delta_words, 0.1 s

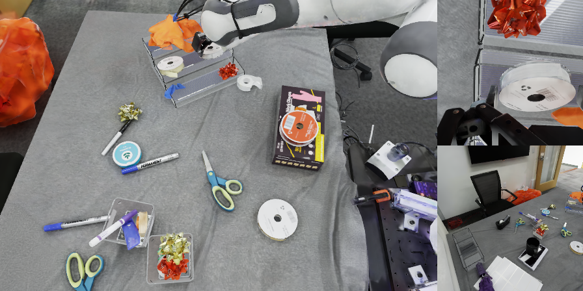R -21 666 697, -19 97 18, -80 -5 -59, 87. Camera 742, 0 89 46, 100 0 0

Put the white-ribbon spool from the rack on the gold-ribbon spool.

R left 3 down 7 away 5 tipaway 0 open 1
